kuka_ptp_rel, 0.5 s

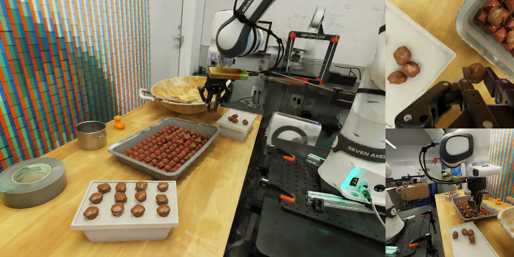R joints -8 8 -4 -141 1 151 39, 473 -104 114, 1 0 -100, 79 62 1, 20. Camera 213 680 414, 35 -83 -43, -90 -43 9

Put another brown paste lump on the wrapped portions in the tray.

PTP_REL {A1 3.73, A2 4.73, A3 3.46, A4 7.00, A5 -1.25, A6 -2.09, A7 -0.20}
GRIP(20.2)
